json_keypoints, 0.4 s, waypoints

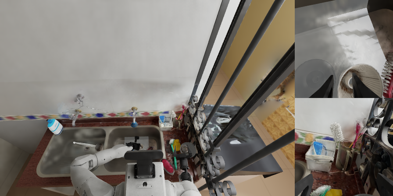R 335 -286 203, 100 -6 6, -7 -98 21, 89. L 519 72 -188, 38 -42 -82, -38 -88 27, 26. Camera -70 -20 1220, 68 -1 -73, -3 -100 -2
{"right": {"points": [215.1, -279.6, 195.4, 338.4, -233.0, 191.4, 331.1, -339.5, 214.4]}, "left": {"points": [472.7, 122.3, -88.8, 510.0, 51.5, -181.3, 527.7, 92.5, -193.8]}}

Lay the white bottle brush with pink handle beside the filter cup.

{"right": {"points": [215.2, -279.6, 195.5, 338.4, -232.9, 191.4, 331.1, -339.4, 214.4]}, "left": {"points": [472.0, 118.9, -29.5, 509.0, 47.6, -121.7, 527.1, 89.2, -134.6]}}
